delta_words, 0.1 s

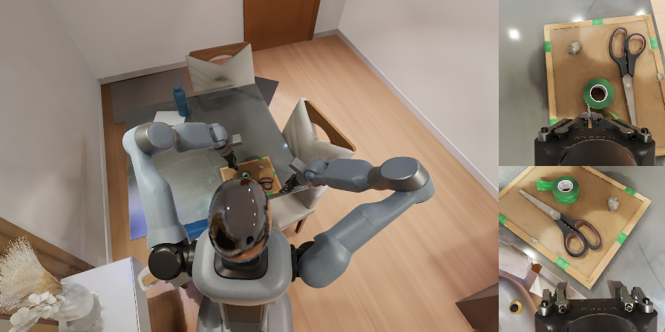R 163 1140 626, -35 91 25, 58 0 82, 56. L -63 1125 721, 27 96 6, 18 1 -98, 6. Camera 1198, 0 83 55, 100 0 0

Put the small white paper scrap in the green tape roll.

R right 0 tipaway 0 open 1 L right 8 down 1 near 1 cw 1 close 6
